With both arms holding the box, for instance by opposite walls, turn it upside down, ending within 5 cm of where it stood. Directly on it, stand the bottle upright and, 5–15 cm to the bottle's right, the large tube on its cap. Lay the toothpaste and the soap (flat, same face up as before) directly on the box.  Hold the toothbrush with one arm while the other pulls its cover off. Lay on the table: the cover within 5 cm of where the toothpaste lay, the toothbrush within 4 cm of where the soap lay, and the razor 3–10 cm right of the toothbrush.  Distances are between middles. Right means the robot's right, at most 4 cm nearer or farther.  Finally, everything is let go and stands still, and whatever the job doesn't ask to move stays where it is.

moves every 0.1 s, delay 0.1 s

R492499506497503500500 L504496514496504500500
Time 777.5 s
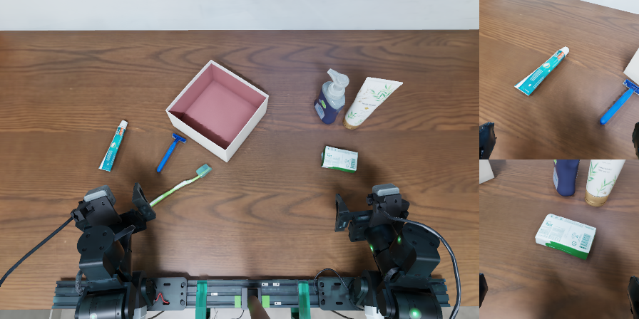C571 R569666290490549587599496513092 L435664289475541588594489532093

R483498511494506500500 L508492528493508499500
R489496511495509500500 L508495523492508499500
R498488515496517501493 L511486527494510500490
R495477521498520502493 L512477534496512500490
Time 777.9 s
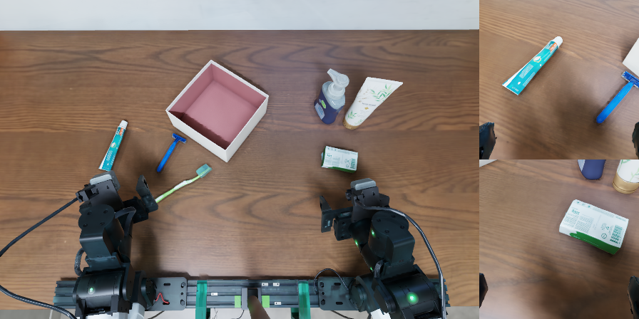C571 R560671292490561579599495516088 L437665297482552584596491526087

R488476522498518502500 L513476539495513500493
R486477524498520503494 L516480540494515500492
R483476527498520504494 L518480542494517501493
R483476526500518505500 L516480537496515501500
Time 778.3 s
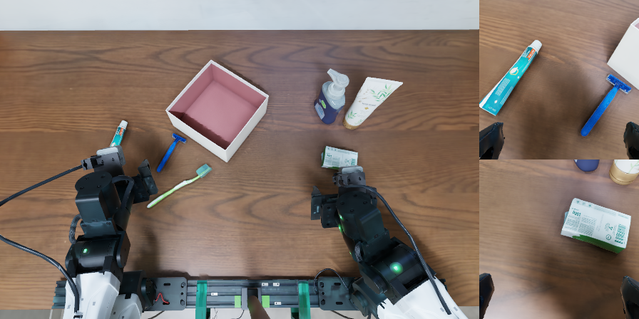C571 R555670296501569572600492506081 L440663307491562578598493517079

R479476526499518506495 L519481538496516501493
R474477527497518507495 L522483540495518501493
R477479523499515507500 L519484533497516501500
R474480524498515507495 L521488533496517502494
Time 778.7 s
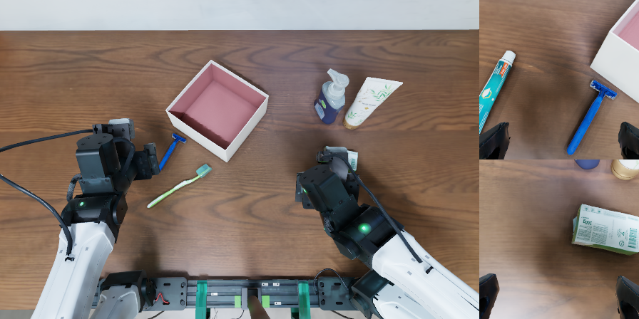C571 R547668303511577563599492492075 L445663319503571570600494502073

R471482525496516507495 L524490535494519502494
R474482523499513507500 L520489530497516502500
R472483523498514508495 L521489531497517502493
R469483523495515507495 L524491533495519503493
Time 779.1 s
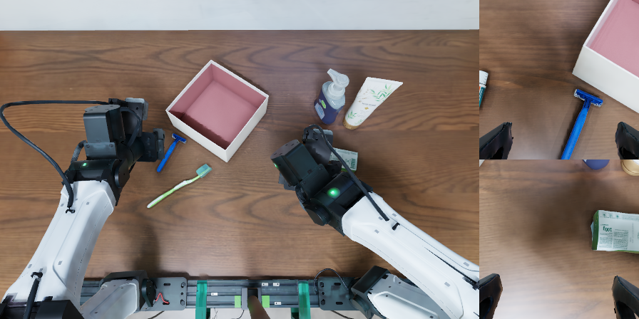C571 R540666309518583553598492480069 L450664327511578561599495488067

R471485522498512507500 L521491531497516503500
R467486522497512509494 L522492531497517503494
R465486522494513509494 L523492534496518504494
R468488521497510509500 L519491531498515503500
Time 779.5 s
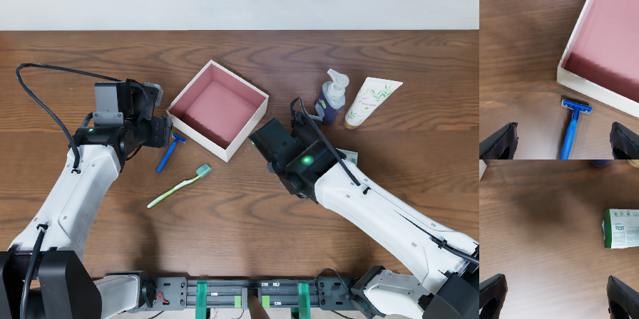C571 R532664316521587544595492470062 L456665336517584551596497473061

R466490520496511510495 L520492531497516504494
R464489520493513510495 L521491533495517505494
R467490520496511510500 L518490531498514503500
R466492520496512511495 L517489530497514504494
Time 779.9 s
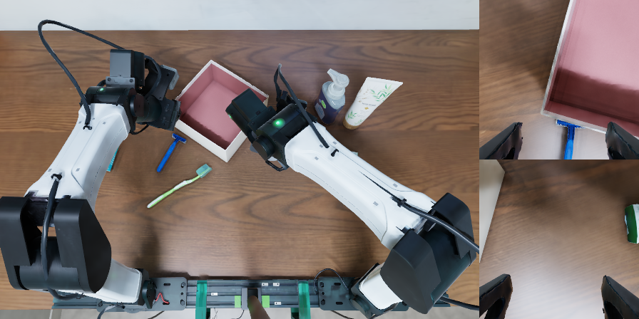C571 R523663321521592534592494461057 L460665343519590540592498461056

R465490519493513510495 L516487530493515506494
R470491519496511509500 L515487530497513505500
R471494518496511510495 L512488529498511506494
R474493515495510509495 L508488523495510507494
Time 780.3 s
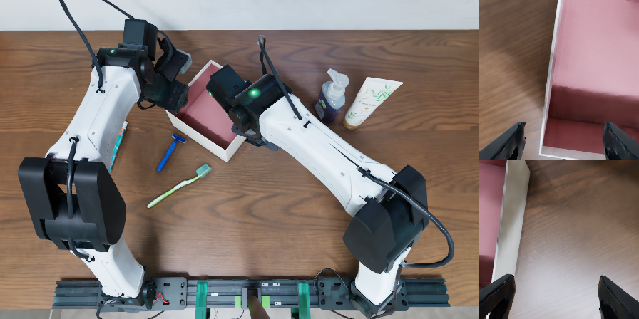C571 R516661325519595526589494454051 L464663349519594528587497452051

R471492518496510509500 L508487527496509507500
R479495513497509507500 L506491522499507506500
R485501512499508506500 L505498519501506505500
R489504511499507506500 L504502515500505505500
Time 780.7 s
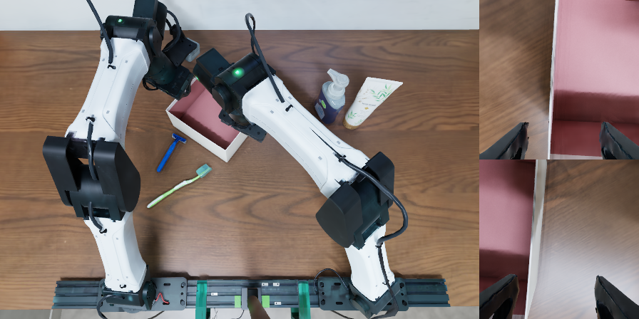C571 R509661329516597520586497448049 L465660355516596521584498446049

R492506510499506505500 L504505513499504504500
R494507509499505504500 L505506512499504504500
R494505508499504503500 L504505512500503503500
R494504508500504503500 L504503512500503503500
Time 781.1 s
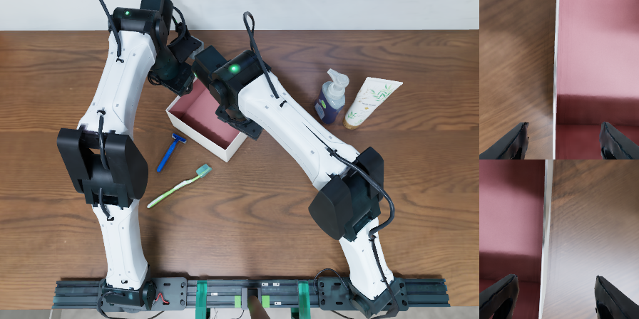C571 R507664331514598517584498446049 L467663358514598517582499443049

R494504509500504503500 L504503511500503503500
R495504508500504503500 L504504510500503503500
R496502508500504503500 L504503508501503502500
R497500506500504503500 L503501506501502501500
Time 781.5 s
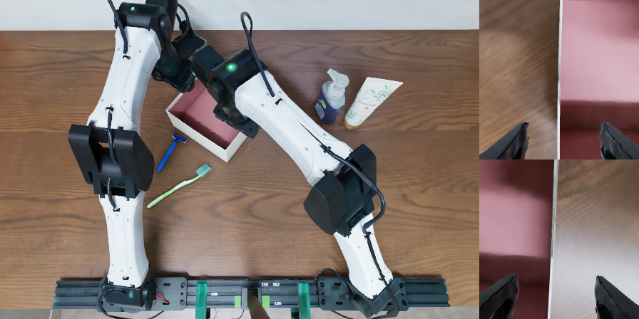C571 R505666332513598516583498445049 L467664360512598516582499442049

R498498505501503502500 L503499505
R498498504501503502500 L503499505
R499498504501503502500 L502500504
R499498504501502502500 L502500504
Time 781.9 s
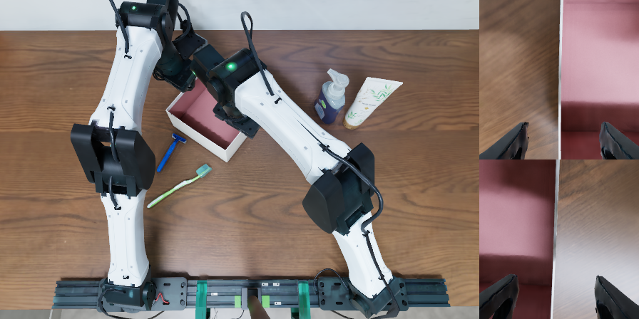C571 R505666332512598516583499444049 L467664360512598516581499442049

R499498504 L502500503
R499498503 L502500502
R499499502
hold
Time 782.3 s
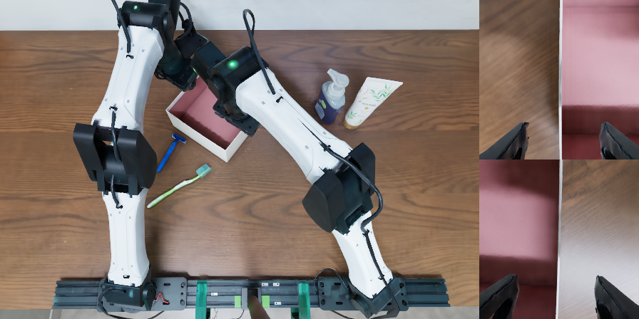C571 R505665333511598517582501443049 L468664361512598517581500441049

hold
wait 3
R501508501500500499495 L500508502501501500495
R502516503500500499495 L501516504501501500495
R503525503500501498494 L502524502500501500494
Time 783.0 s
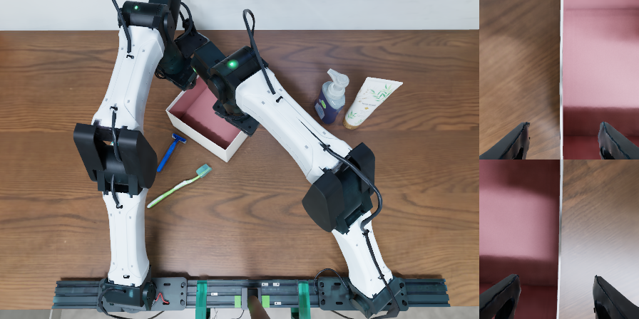C571 R504667334510598517582502442044 L468667363512598518580501441046

R506531502499500498494 L503526501499500500494
R507530502499500497494 L503526500498500500494
R508528501499500497494 L503525500498500500494
R506519500499499498494 L502521498498500500494
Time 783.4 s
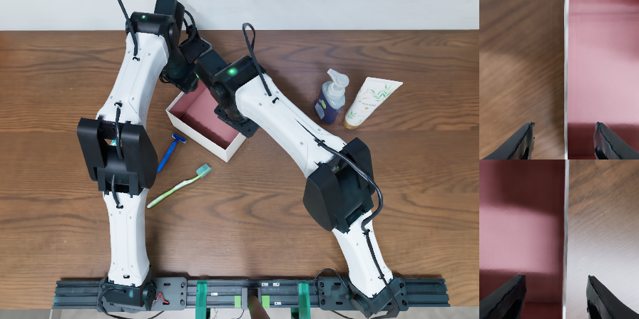C571 R505675336511598517581502441035 L469673364512597520580502440039

R506513498499499497494 L501517495497500500494
R504507498499499498494 L500510495497499500494
R503506498500499498494 L500507496498499500494
R503506498500498498494 L500507496498499500494
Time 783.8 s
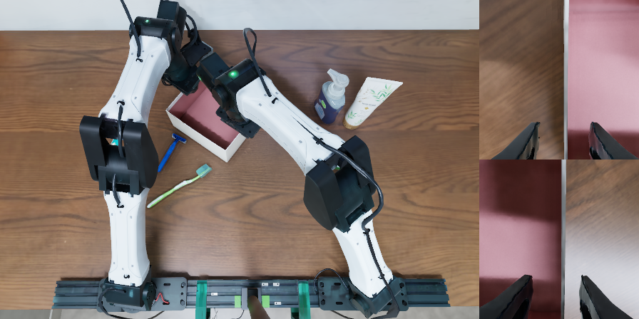C571 R506676336511598517581501441027 L469674364512597519580501440033

R504506498500498498494 L500507496498499500494
R503503498500499498494 L500506497499500500494
R502499500501499499494 L500503498499500500494
R501498501501499499494 L500501499500500500494
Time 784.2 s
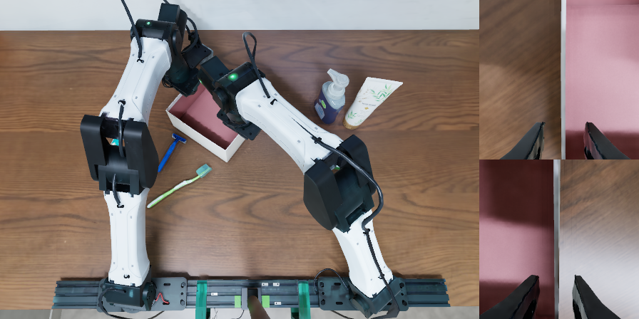C571 R506678335512598516581500441019 L469677363512598517580501440027

R501498501501499499494 L500499500500500500494
R501497501501499500494 L500499499500500500494
R500497500501500500495 L500498500500500500494
R500497500500500500495 L500498500500500500494
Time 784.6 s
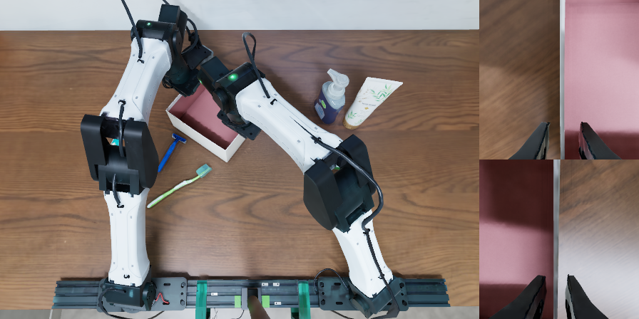C571 R507678335513598516581499442008 L469677363512598517580501440020

R499496500500500500495 L500498500500500500494
R499496500501500501495 L500498500500500500494
R499496501 L500498500501500500494
R499496500 L500498501501500500494
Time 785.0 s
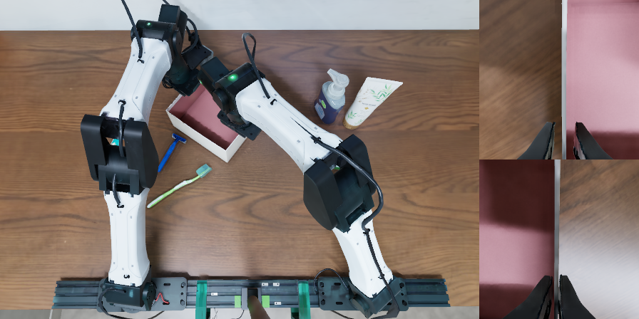C571 R507678335513598516581499442003 L469677363512598517580501440014

R499497500 L500499500500500500495
R499497500500500500507 L500498500500500500495
R499497500 L500498500501500500495
R499497501 L500498501501500500495
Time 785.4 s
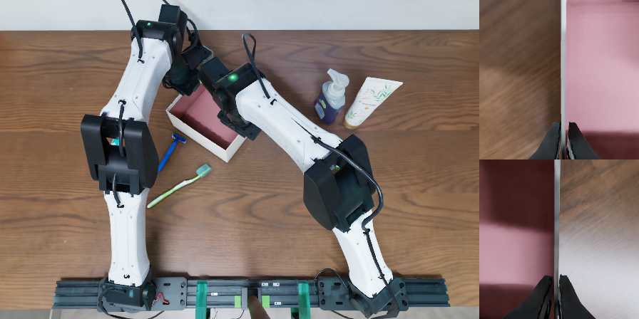C571 R507678335513598516581499442003 L469677363512598517580500440003

R499497502 L499498501
R499497501 L499498501
R499497501 L499498501
R499497501 L499498501
R499497501 L499498501501500500507
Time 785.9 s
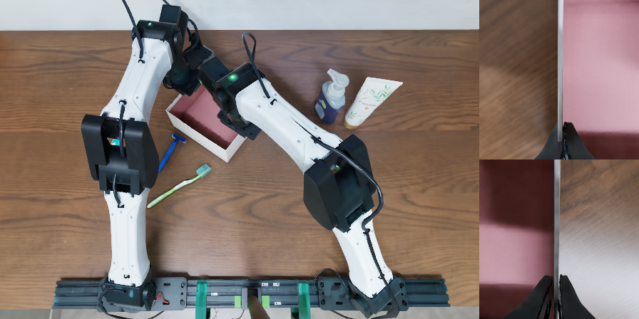C571 R507678335513598516581499442003 L469677363512598517580500441003

R499498502 L499498501
R497477508509500499500 L499477504508500496500
R495455513517501497500 L500456508516501492500
R498451518522501493500 L501450510520501488500
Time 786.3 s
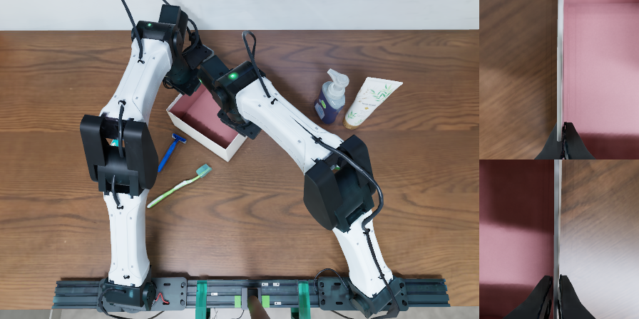C571 R507675336515597520581499442003 L470674364515596523581501441003

R498454518524500490500 L500452510521501486500
R503466519523498488500 L501469508519499485500
R506478520521496486500 L501484507516496485500
R508486522520492485500 L499494504512492486500
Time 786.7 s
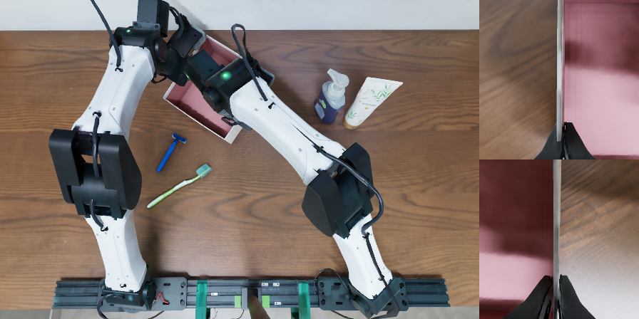C571 R506666345524587544583505444003 L468662371526582551583507445003

R511489522518488484500 L500499501510490486500
R514489523518486484500 L500500499509488487500
R515487524518484483500 L500500497509486487500
R516486525517483484500 L500499497509484487500
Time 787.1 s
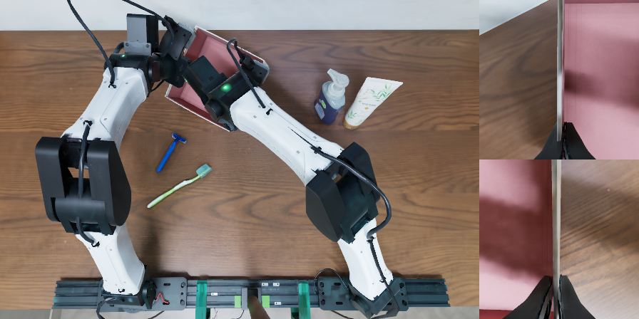C571 R507667352525575561589506455003 L466662373527571565589508455003

R516486525516483484500 L500500496509484488500
R514486525515482485500 L501500496509483489500
R513487524515482486500 L503500496510483490500
R513487524515482487500 L504500496510483491500
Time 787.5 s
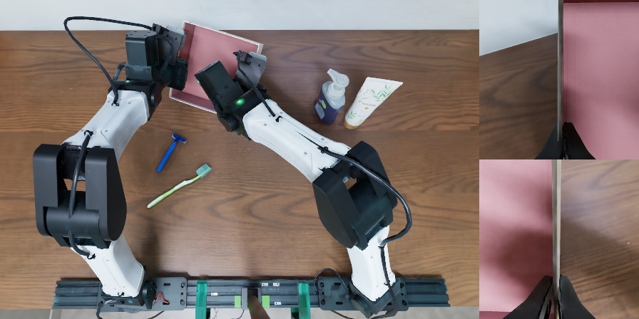C571 R508665363518559578596506473003 L464661375519556581596506473003

R511489523515482489500 L504501495510483492500
R509492523514482490500 L504503495511482493500
R507494523514482491500 L503504495512482494500
R505497523515482493500 L503506495512483495500
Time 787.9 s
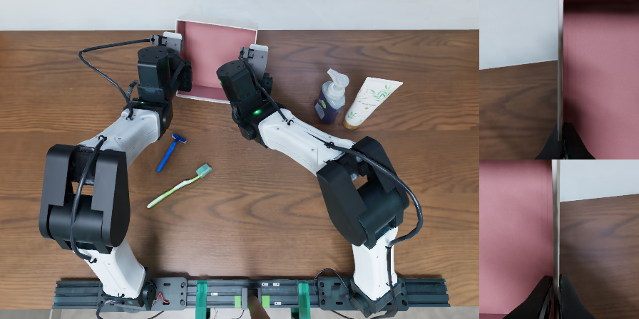C571 R510660374505538592600503493003 L464658376504536593600503494003

R503503523515481494500 L502511496512483497500
R500516522514482496500 L502522496511484498500
R498529521513483496500 L501535496509484499500
R498539517512485497500 L501544496509486500500
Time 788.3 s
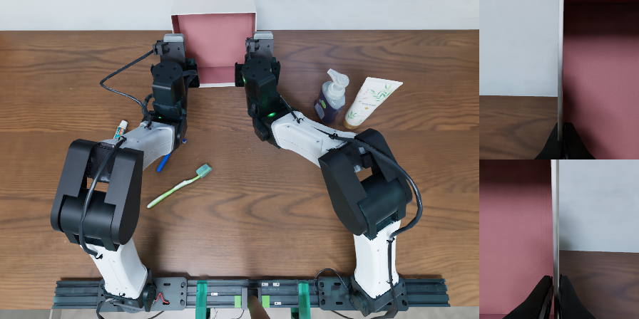C571 R511656382492517598600501508003 L465655377490515598600501510003

R498541514514487499500 L502545497511488501500
R499543508515490500500 L502545497512492503500
R498545504516493501500 L502546498513495504500
R498536501509495500500 L501536499506498504500
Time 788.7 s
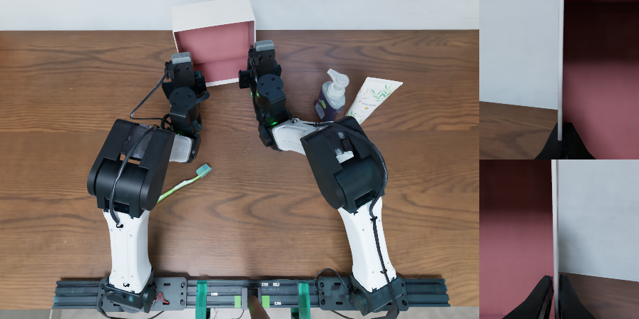C571 R510664386483495598599500517003 L465664376481493598598499519003

R499524501503497499500 L502524501
R501506500498498499514 L504507501496500501514
R501504499495498499513 L504506500493500500514
R502505496488498497512 L504503497487500498514
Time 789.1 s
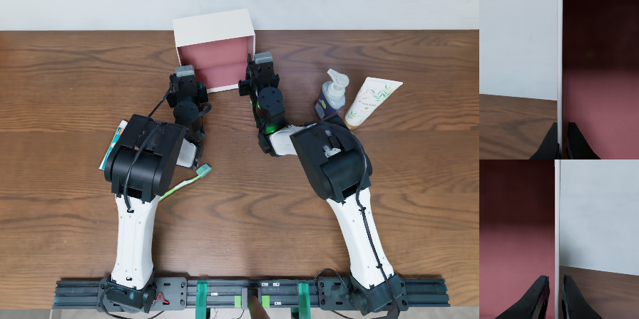C571 R510671386482497598598498518016 L465673376480498598598503520014

R503498492484498497500 L504493494486500495506
R504486489482498499500 L504480492486500492500
R504483488481499501500 L505478492486500490500
R503485489480499501500 L504478494484500489500
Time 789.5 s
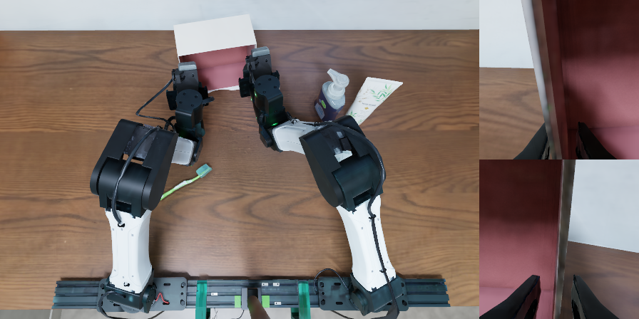C571 R511671384483525595598494519020 L465674372479526594598509519018

R502487491480499501500 L505477497484500488500
R500482496481499502500 L507469503487500487500
R498472500483499503500 L508462508489499487500
R497471501483499504500 L508463508488499487500
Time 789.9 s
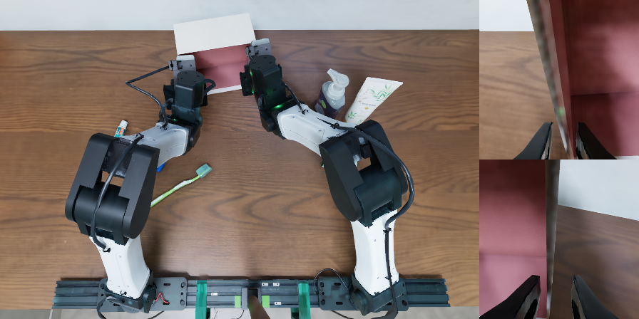C571 R512671381487550586598492519020 L465672369480550584598511517018

R496472502484499504500 L506466509488499487500
R496477502483500504500 L504470509488498487500
R495482502482500504500 L502473509487497487500
R494496504488500505500 L502479510494497489500
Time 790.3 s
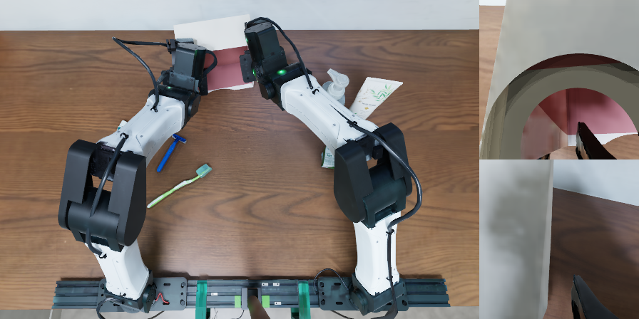C571 R513659380490567574598494520020 L466665369482569570598509516018

R494516504493499505500 L503489511500498491500
R496530500493499503500 L501504506499498494500
R497533499493499502500 L499507504498498495500
R498530499494500502500 L499506505499498496500
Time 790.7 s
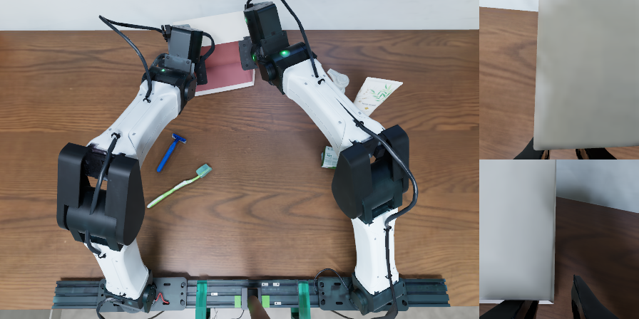C571 R512656382488567573598496520020 L467661370485570570599504516018

R498527499494500502500 L498505506499498496500
R499523499495500501500 L498504504499498497500
R500515499497500501500 L499502502
R500507499
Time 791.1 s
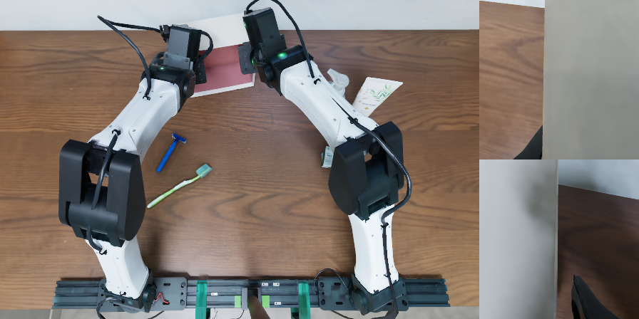C571 R511662382487570570598498520020 L467662371486571569598501518018

R500503499
R501503499
R501503499
R501503499
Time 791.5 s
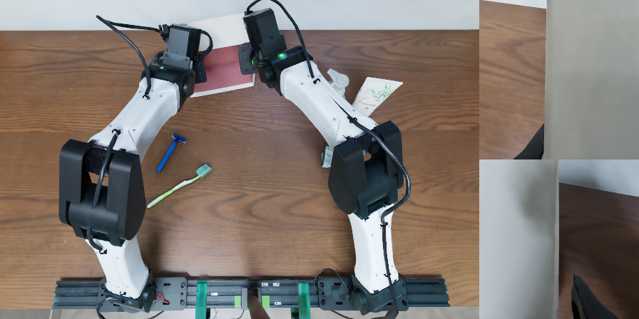C571 R511663382486571570598499520020 L467662371486571569598501518018

R501502499
hold
hold
hold
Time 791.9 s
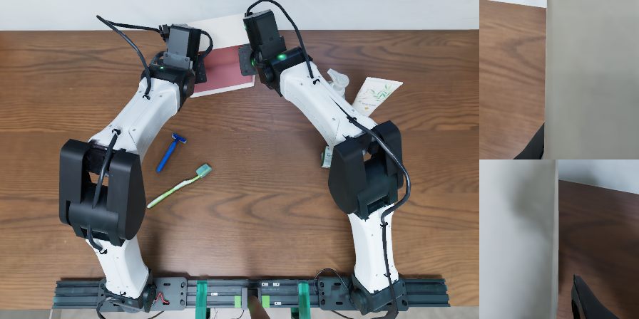C571 R511664381487571569598499520020 L467662371486571569598501518018

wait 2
R499499497500499500500 L499500496
R498499494 L499500492500499500500
R498497494500498500495 L499501492500499501495
R498491497501498500495 L499501492500499501495
